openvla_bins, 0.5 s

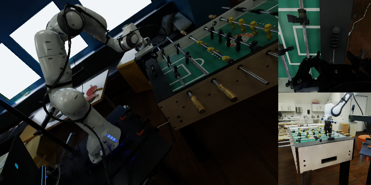R 103 -207 1137, 53 68 51, -84 48 23, 88. Camera 663, -51 -70 -51

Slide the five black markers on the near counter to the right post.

122 119 121 127 128 129 255
